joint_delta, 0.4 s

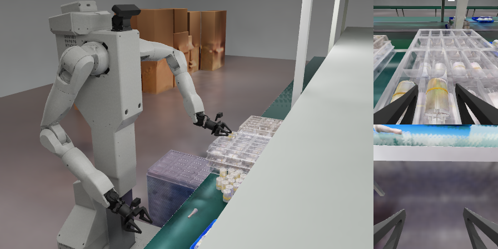R joints 31 -5 0 82 -5 16 -2, 347 -262 -53, 92 -3 -39, -3 -100 1, 89. L joints 30 79 -87 -93 76 -41 -17, 488 505 170, 97 -4 -26, -5 -100 0, 56. Torso joints -182. Base. Camera 1109 -1408 955, -40 85 -34, 90 43 0

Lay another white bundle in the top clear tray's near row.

R500500500500500500500499 L506523503455499534488508 B500500500
